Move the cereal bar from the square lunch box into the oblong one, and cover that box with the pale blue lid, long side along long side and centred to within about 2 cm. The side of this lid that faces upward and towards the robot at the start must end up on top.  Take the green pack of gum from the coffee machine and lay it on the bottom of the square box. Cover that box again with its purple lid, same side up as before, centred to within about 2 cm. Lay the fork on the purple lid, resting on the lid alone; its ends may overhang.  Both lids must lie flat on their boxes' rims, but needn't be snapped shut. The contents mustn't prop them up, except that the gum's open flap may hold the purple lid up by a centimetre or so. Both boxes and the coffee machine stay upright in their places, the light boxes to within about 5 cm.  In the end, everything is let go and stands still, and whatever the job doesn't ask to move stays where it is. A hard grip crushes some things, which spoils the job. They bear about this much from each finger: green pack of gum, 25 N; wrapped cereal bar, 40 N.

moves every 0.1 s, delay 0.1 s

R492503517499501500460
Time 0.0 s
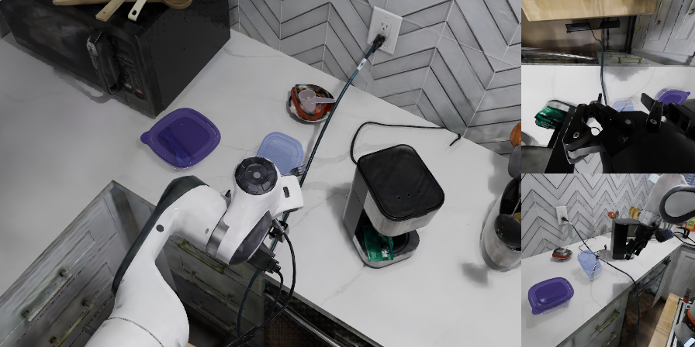C557 R497772393498597525414486549088e445696271

R484506533497502501460
R473510557495505502460
R465513576494506503460
R462515588492507503469
R461517593492508504479
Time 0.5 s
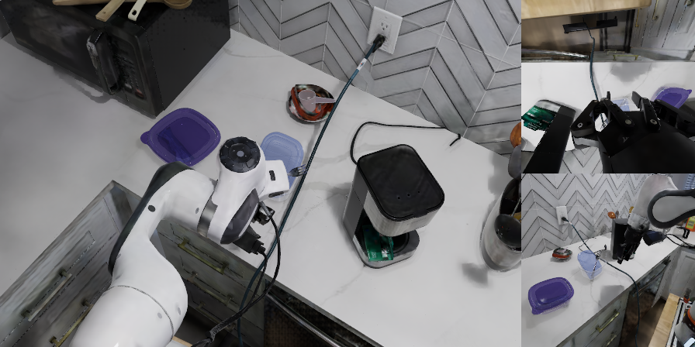C557 R489775405500598522415488552049e448691281

R462518595492509505490
R462518596492509506500
R463517596492509506500
R465517596492509505500
R471516585493508504500
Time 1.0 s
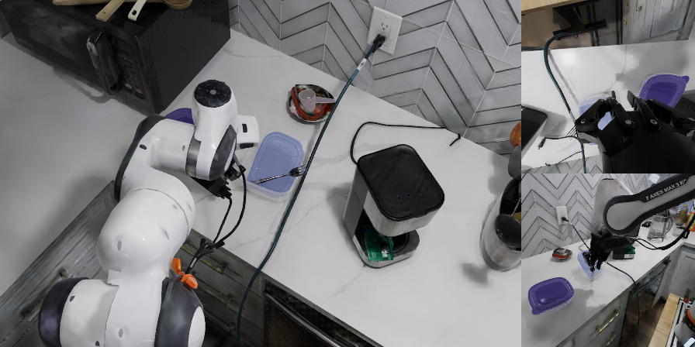C557 R474781435497599513421490560034e457683312

R475515574493507504500
R482513555494505503500
R487510541494504502500
R493505524496503501500
R496500513497503500500
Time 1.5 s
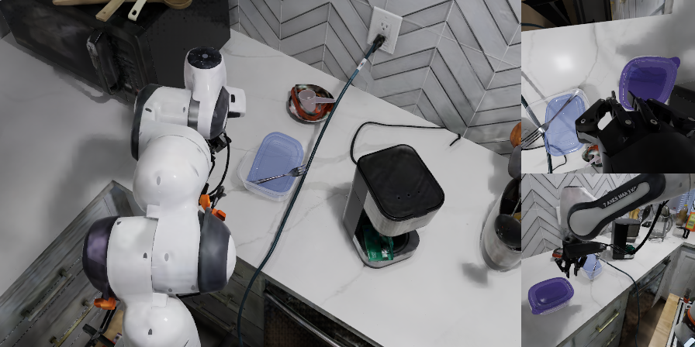C557 R465788457494599508425490565034e465686336

R498497506497502499500
R499495501498502499500
R499495500
R499496500
R499496500
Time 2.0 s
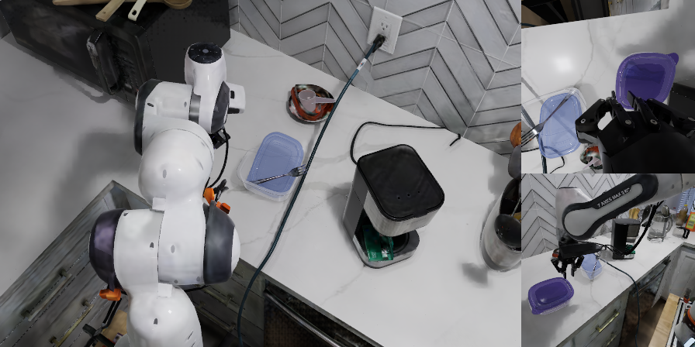C557 R464788460493600507426490567034e466688340

R499498500
hold
hold
hold
hold
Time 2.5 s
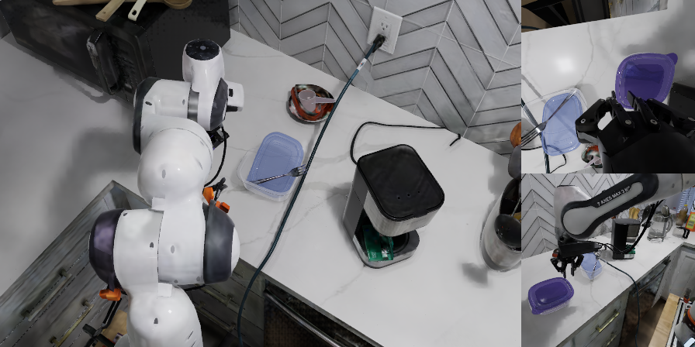C557 R464787460494600506427492567034e466688340

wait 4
R498509498500499500500
R496518497500498500500
R496525497
R496529498
R497526500
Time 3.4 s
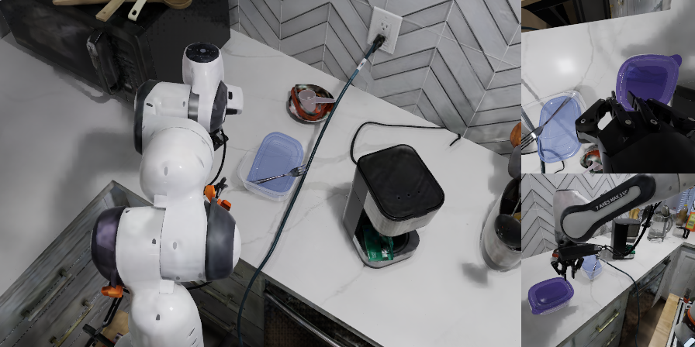C557 R463791459494600504426492567034e467688342

R498522501
R499517501
R499514500
R500509500
R500506500
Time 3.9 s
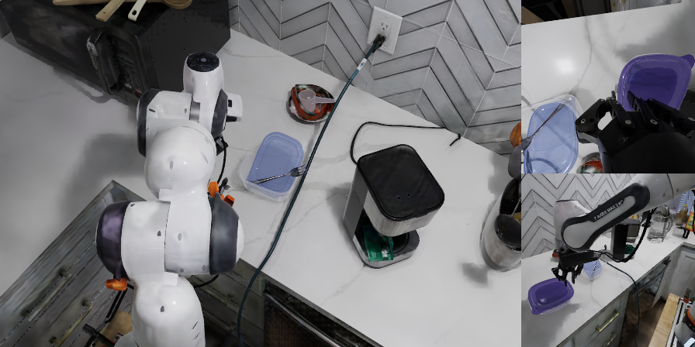C557 R463798459493600504425493566034e468689344

R500504500
R500503500
R500503499502500499466
R500503499502500499466
R500503499502500499469
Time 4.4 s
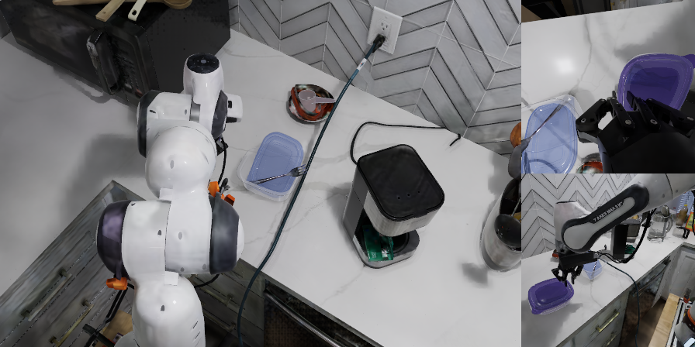C557 R463798459494600504425492566031e468690345

R500502498501500499480
R500502496501500500485
R500502496500500500485
R500502496500500500485
R500502497
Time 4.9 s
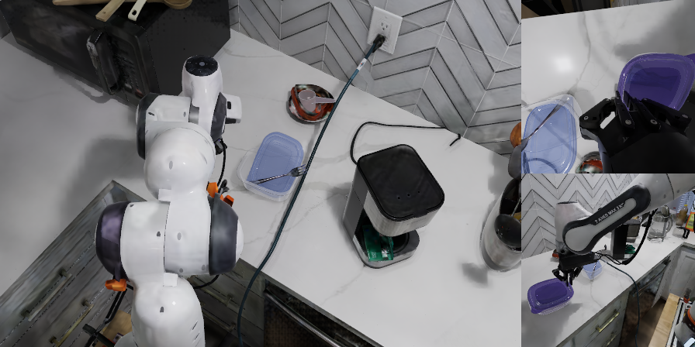C557 R462799460494600506425491566016e467689344

R500502497
R500502497
R500502497
R500502497
R500502497
R500502497
R500502497
R500502497
R500502497
R500502497
R500501497
R500493497
R500484497
R504470502
R509456507
R523444523499501499490
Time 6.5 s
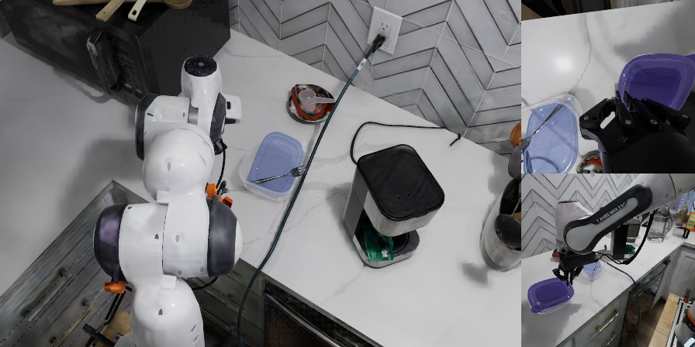C557 R463797459495600507425492566016e467689343

R537438537499502499490
R550442549499503498490
R559451558498504498490
R563468564497504498490
R565482567497505498490
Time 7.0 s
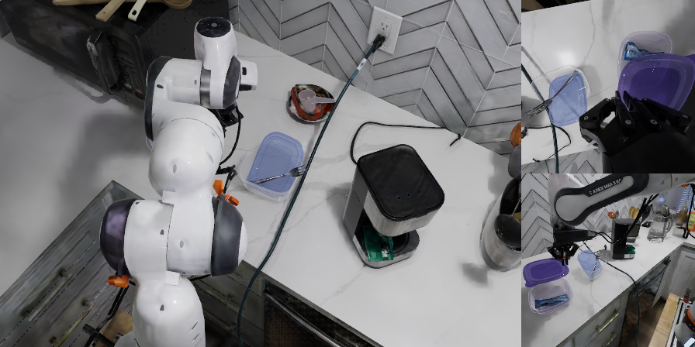C557 R476777470500600508427494568016e470691347

R559501561497505499490
R553513553497505499490
R542532540498504500490
R533545530498503500490
R523553521
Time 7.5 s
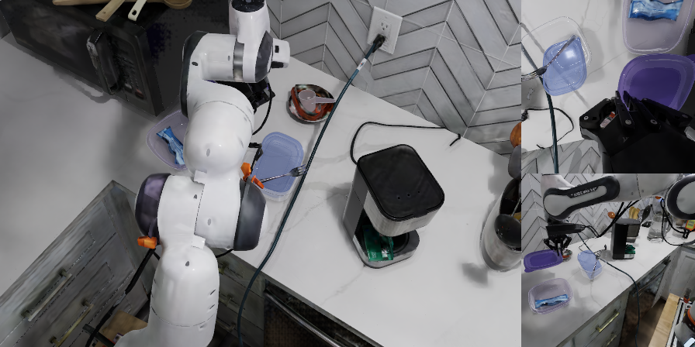C557 R495782487503600506431498572016e477702363

R516555517
R511548513
R508541509
R506530506
R506522505
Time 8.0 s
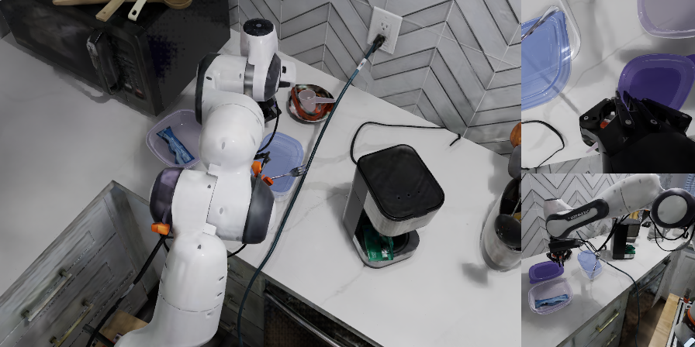C557 R498803490503600504431499573016e480710371

R506515505
R506511504
R506508504
R506508504
R506508504
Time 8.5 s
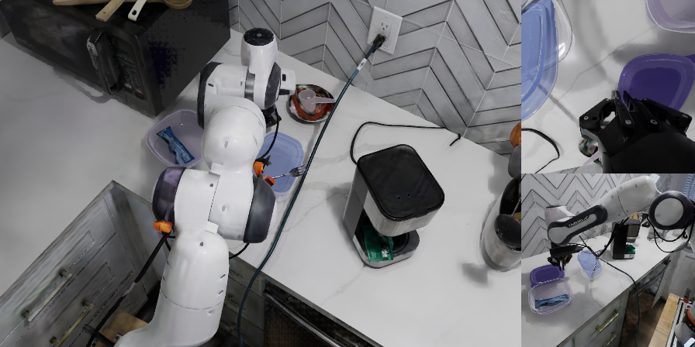C557 R498808490502600505431498573016e481712372

R506508503
R506508503
R506508503
R506508503
R506508503
R506508503
R506508503
R506506503500501500514
R505505503500501500513
R506497503500501500513
R505489503500501500505
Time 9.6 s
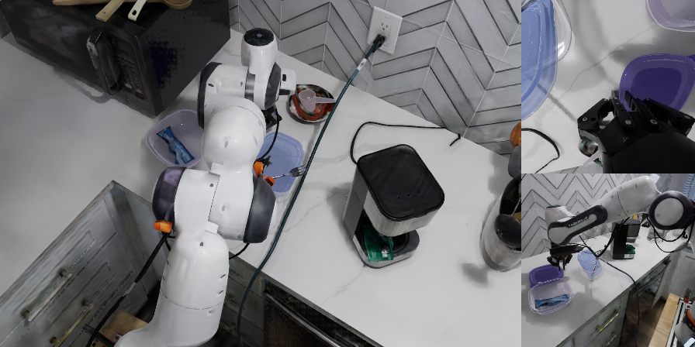C557 R499808490503600505432498573026e481711372

R506468500
R507448498500502500500
R511427488502505501520
R514414478504508502520
R517413466506511503518
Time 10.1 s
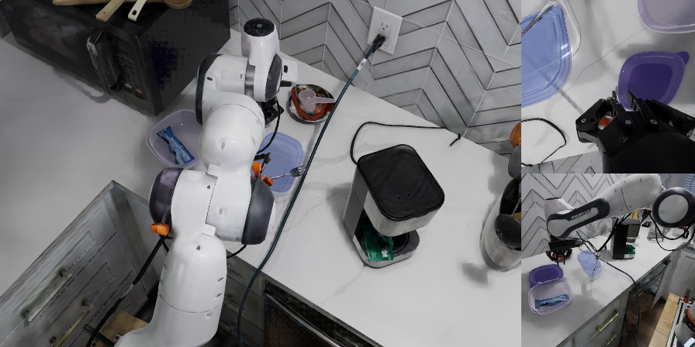C557 R500800491504600507432498574031e480709370

R519417454508513504508
R520427443511515505500
R520435436513516505500
R521445432516517504500
R521453428518518503500
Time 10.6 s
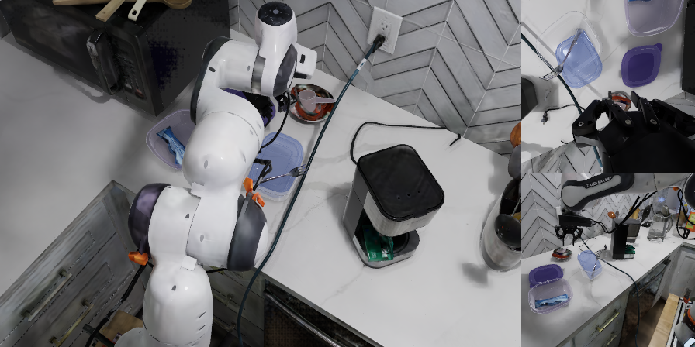C557 R508771480503598518445487582049e477694352

R521465424520519501500
R520474421521519500500
R519491421521518499500
R517504422520517499500
R513525433517513498500
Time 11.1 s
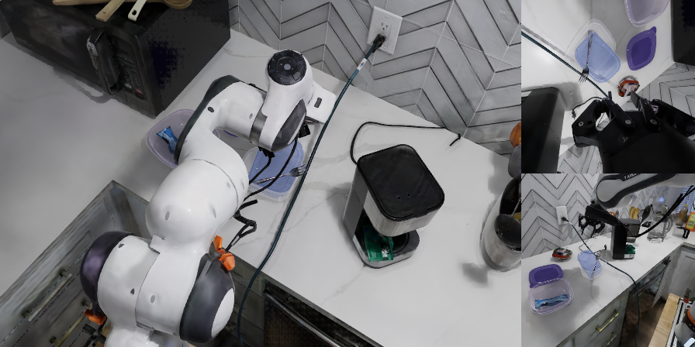C557 R519759455510590542466464587049e466683322

R511540443515510498500
R507546460511505498500
R505546474507502498500
R502535489504500499500
R501524499503498499500
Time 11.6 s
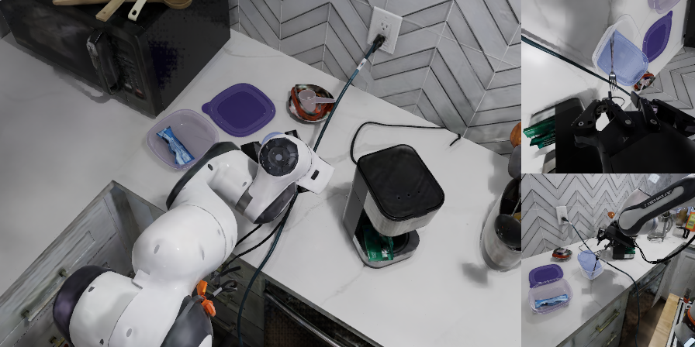C557 R523776437518583552477452585049e460683309

R503510505503498499500
R505501508502498499500
R505496509
R505493509
R505493509
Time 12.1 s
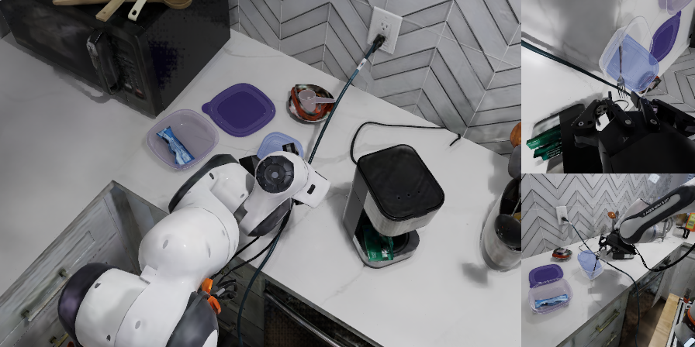C557 R522782435518583553477451584049e462683310

R505493509
R505493509
R504494508
R503497506
R501500504
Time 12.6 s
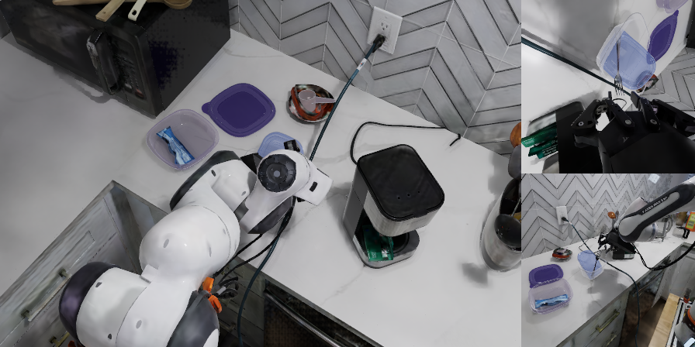C557 R523781436518582555475450583049e462683310

hold
hold
hold
R499500498
R499499498
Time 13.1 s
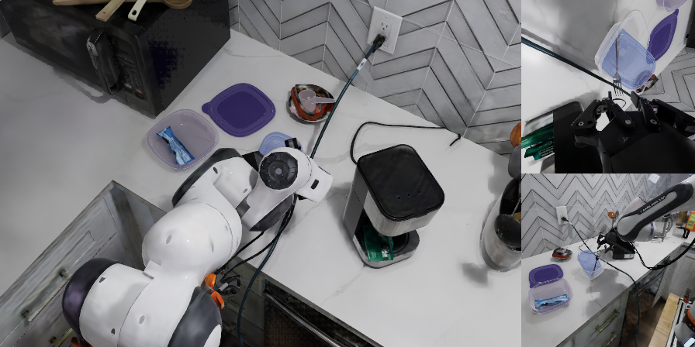C557 R524781438518582555475450583049e463683311

R499499498
R499499498
R499499498
R499499498
R499499499
R499499499
R499498499
R499498499
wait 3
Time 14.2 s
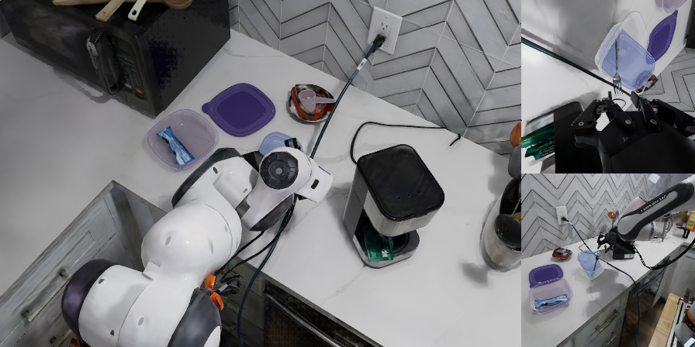C557 R524780437518582555475450583049e463683311

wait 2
R501511504500499499500
R502520509500498499500
R503525512
R506527516
R508523516
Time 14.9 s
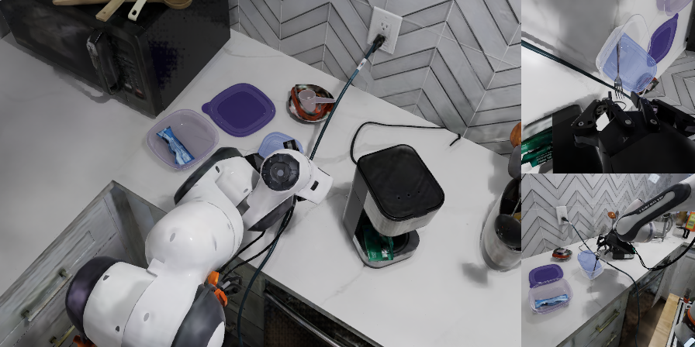C557 R523784438516582554474450583049e464683313

R510518517
R509511514501500497500
R509506512501500497500
R508504509501500497500
R507502508501501497500
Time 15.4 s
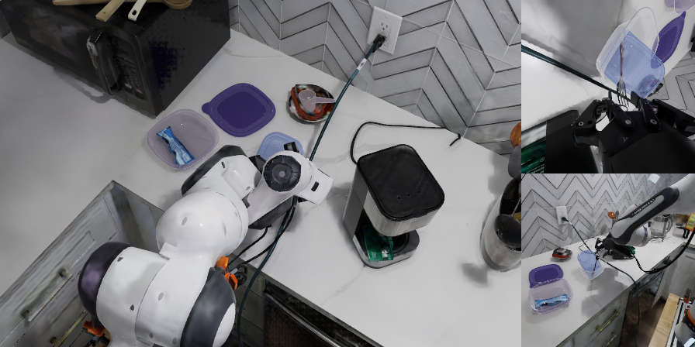C557 R523789441515583554474451583049e467683318

R507502507501501497460
R506502506501501497460
R505503506500500498460
R503503505500500499465
R502502503500500499475
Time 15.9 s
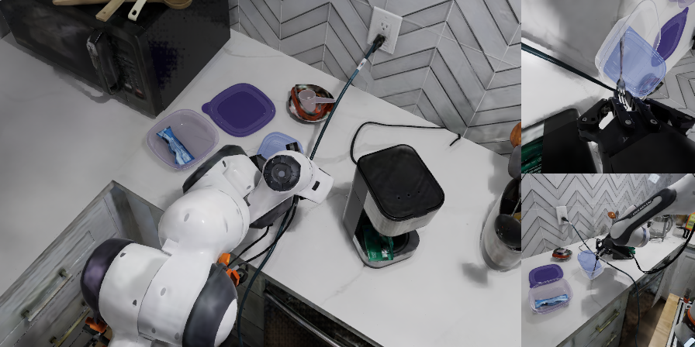C557 R525789442517582555473451583022e467683320

R501500501500500499481
R500500499500500500481
R499500498500500500481
hold
hold
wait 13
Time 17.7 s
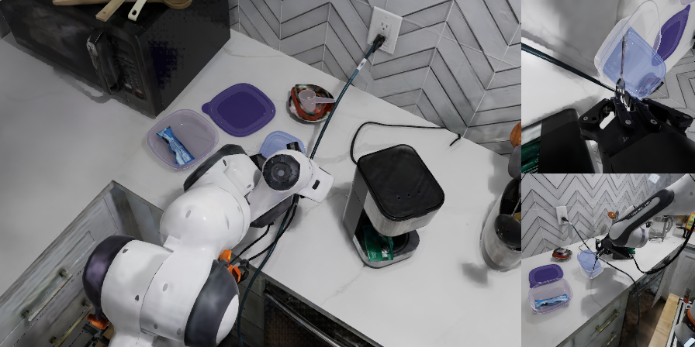C557 R525789443518582555473450583019e468683321

hold
hold
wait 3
R500491501
R500482501
R500461501
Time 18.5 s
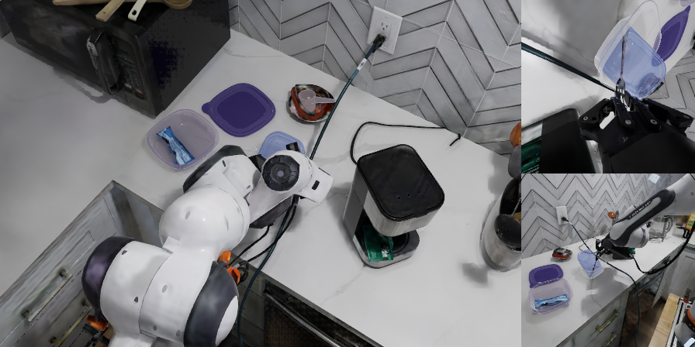C557 R525789442518582555472451582019e467683320

R501443500
R498434508497502504490
R496432516494503505490
R490449534488504509490
R486466550483506511490
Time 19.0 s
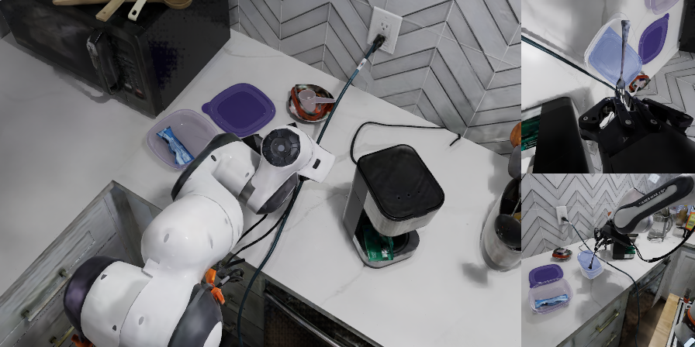C557 R522771444515584553472453583019e463683314

R484489565480507514490
R486505576478508515490
R489520582478508516490
R491529585478508517490
R490535586479508517490
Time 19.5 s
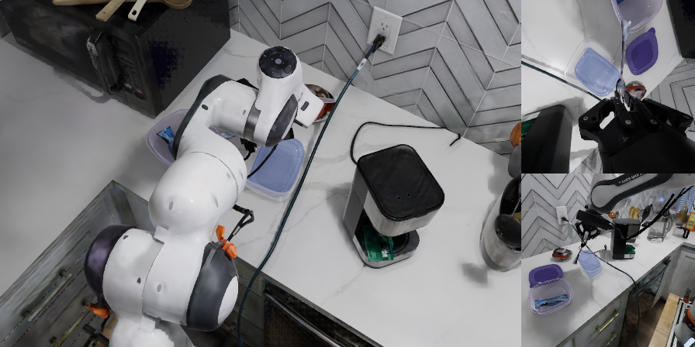C557 R512765459506594533480469593019e467684327

R488537586479508517490
R485541585480508517490
R486540582483508515490
R494526572490508510490
R500514574496508507490
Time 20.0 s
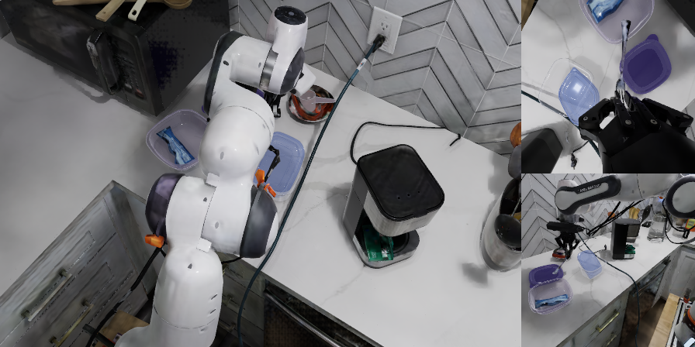C557 R501786481486599501490498599019e482704363

R502504568499508505490
R503501553500507504490
R508494544504507501490
R512483534506506500490
R511483517503505500490e503532514
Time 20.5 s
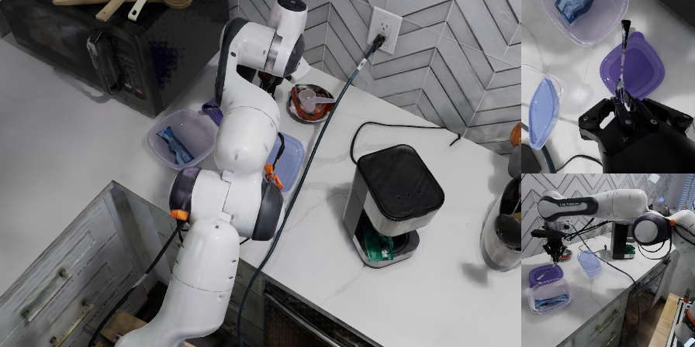C557 R498794498481598497494502600019e485728382

R508491507500504501490
R505500504499504501490
R504505504499504501490e502517507
R503505504500503500490
R503499504
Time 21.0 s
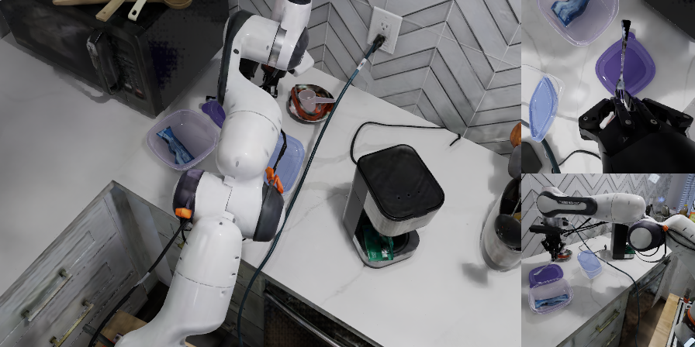C557 R499791500480598498496501600019e485734385

R503492503
R503488502
R502490501
R501495499
R500499498
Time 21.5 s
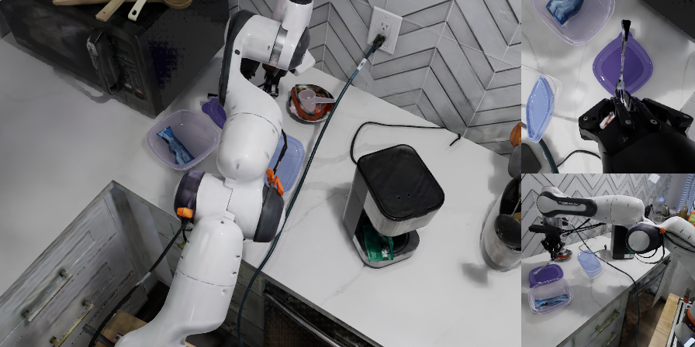C557 R500791501480598500498500600019e485737386

R499501498
R499502498
R499502498
R500502498
R500501498
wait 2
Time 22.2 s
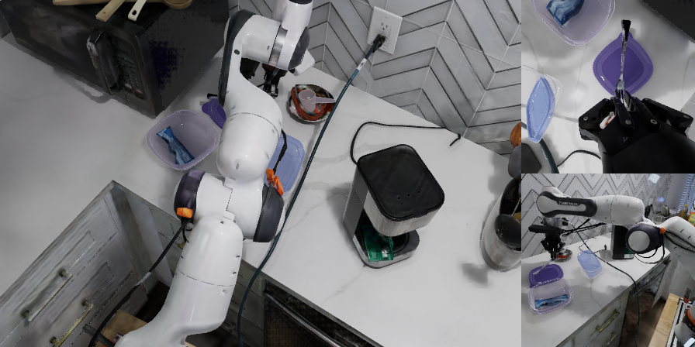C557 R500791501480598499498500600019e485737386

hold
R501498499
R501498499
hold
hold
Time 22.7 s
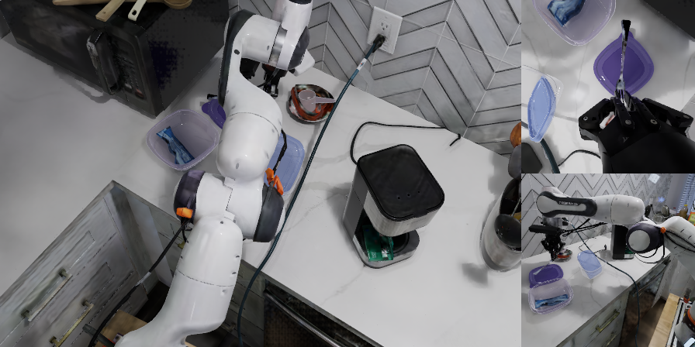C557 R500791501480598499498501600019e485736385

Re501500500
Re502501500
R500501502e503502500
R499501503e503502500
R499500502
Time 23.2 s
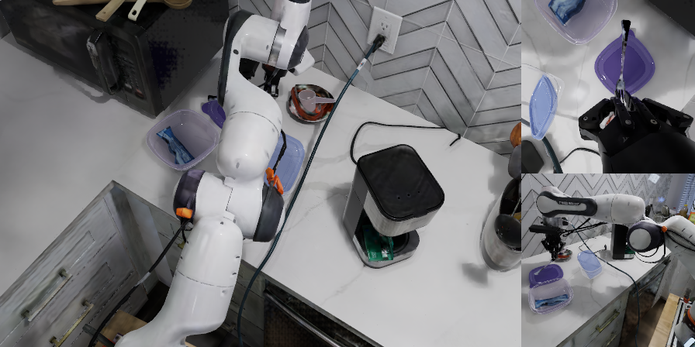C557 R500791500482598498497501600019e485735385

hold
hold
hold
hold
R497512507
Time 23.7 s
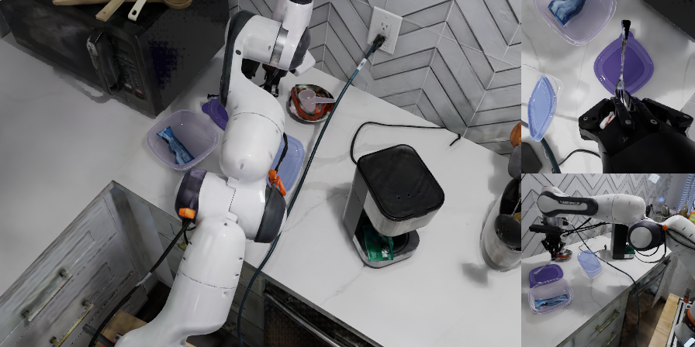C557 R500790501480598499498500600019e486735385

R495524514500502500490
R495533515
R495538515
R497535511
R499529509
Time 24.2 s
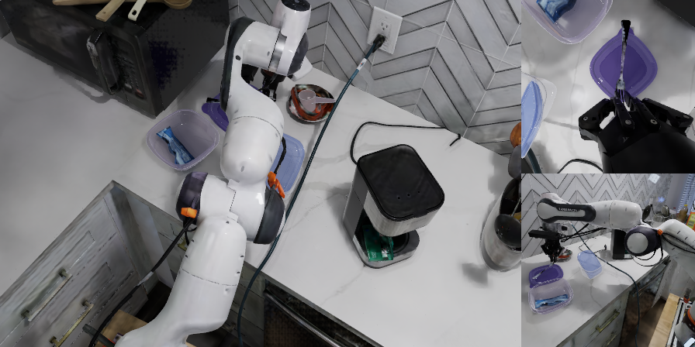C557 R499799503479598498499501600019e486741387

R499520506
R499515502
R500512500
R501510499
R502506498
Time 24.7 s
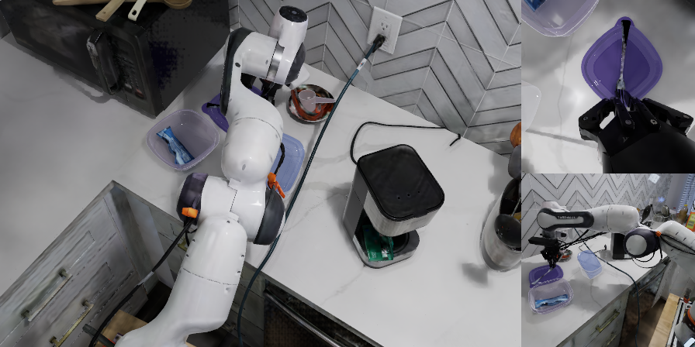C557 R498806505480598500500500600019e486742387

R502502498
R502502497
R502502497
R502501497
R502501497
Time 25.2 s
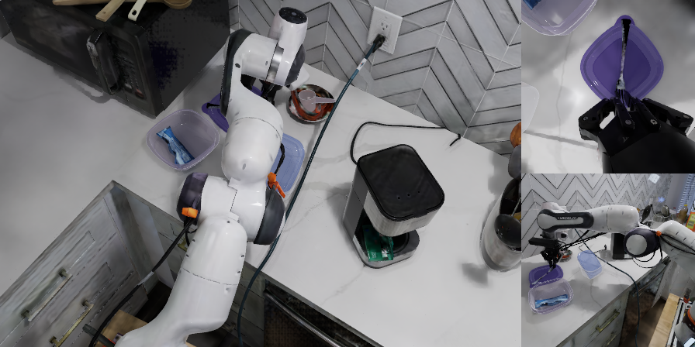C557 R498807505480598500500500600019e486742387

R502501498
R501501498
R501501499
hold
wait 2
R501500499500499500515
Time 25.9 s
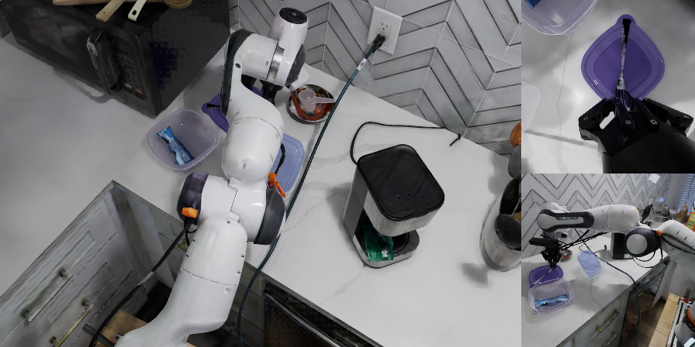C557 R498807505480598500500500600019e486741387

R500498499500499500515
R500489500500499500515
R499479500500499500507
R498465497501500500500
R498454494502502499500
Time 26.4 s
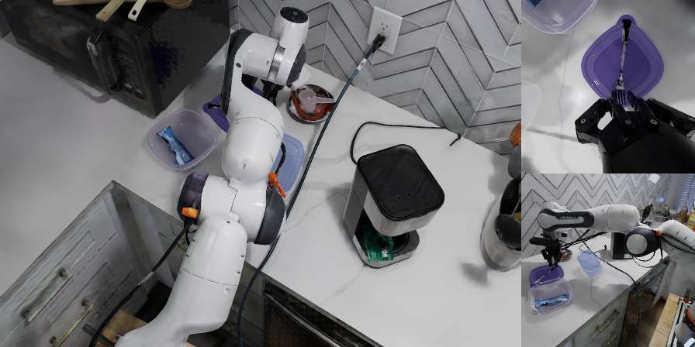C557 R499806504480598500500500600034e486740386

R499451487504504498500
R499451478506507498500
R501453468508511497500
R501456456509513497500
R498466436508515496500
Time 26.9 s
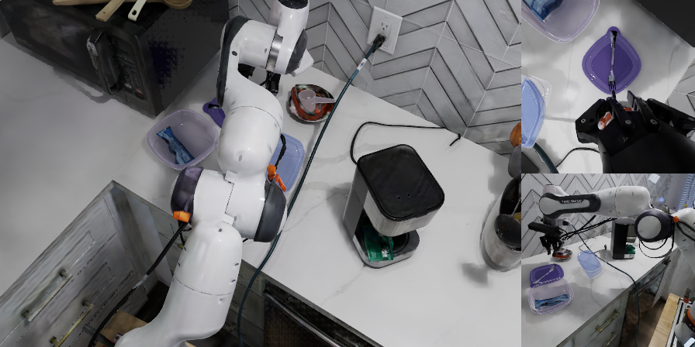C557 R504784506487598514506486599033e485723378

R493487418506517495500
R489515399503520495500
R488539387502522494500
R491555378503525492500e449438393
R496560369505527490500e446449390
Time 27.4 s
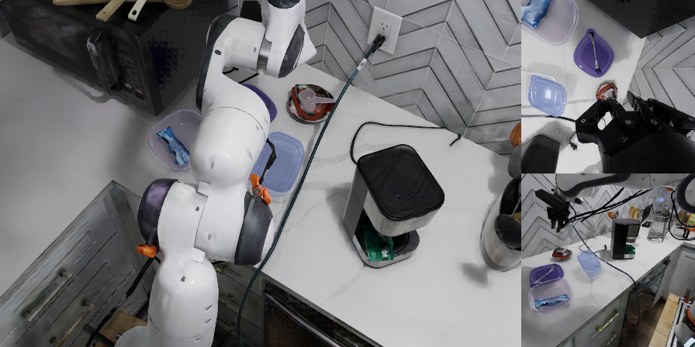C557 R511752497503591541522459589033e478696353

R497574371503526490500e451461401
R494587377501523491500e457473415
R487601396496516495500
R482606420493509499500
R482575455495504500500
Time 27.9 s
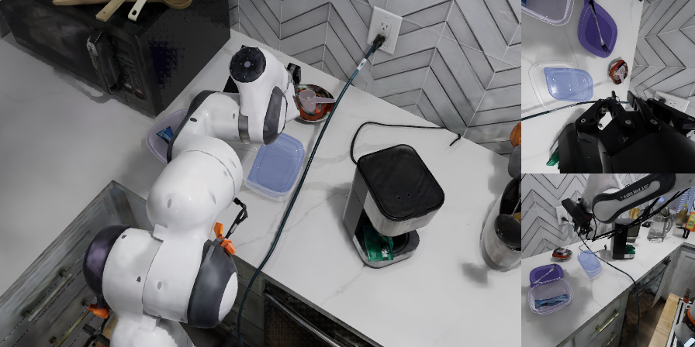C557 R516762466526585546539447576033e467684327

R488526488
R493496505503500499500
R495484512504500498500
R495484513503500498500
R496489511
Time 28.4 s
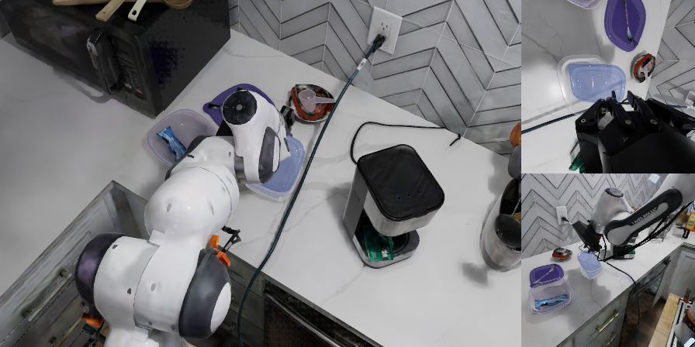C557 R513777456527587542541450576033e465683323

R498494510
R501498507
R502501505
R502503503
R501504503
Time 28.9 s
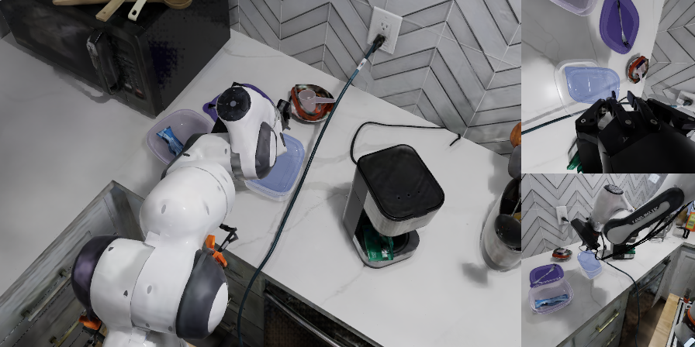C557 R512774458528585544540448575033e464683323

R501504502
R500502501
hold
hold
hold
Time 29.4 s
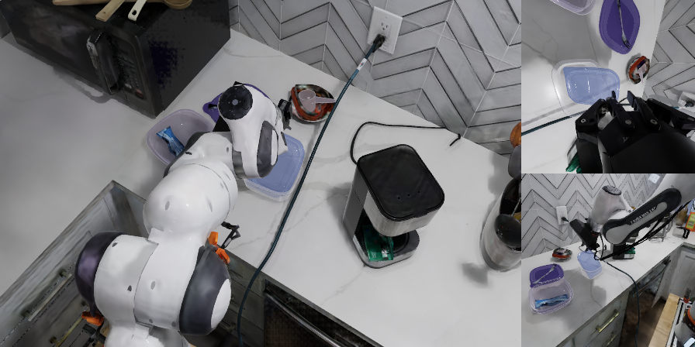C557 R513775459528586544541448575033e465684324

hold
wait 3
R502506503499499502500
R506512507498499503500
R508518510498499503500
R509521513499498503500
